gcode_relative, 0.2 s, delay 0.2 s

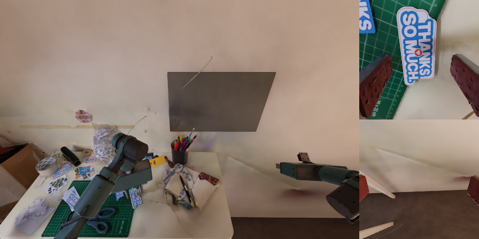R 573 -421 151, 72 -3 -70, -5 -100 -1, 86. L 534 181 40, 0 0 -100, 39 -92 0, 49. Base. Camera 157 1 678, 81 0 -59, 0 -100 0

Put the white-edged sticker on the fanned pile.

T2 G91 G1 X-0.3 Y0.0 Z-2.1 A0.0 B0.0 C0.0 S46.7
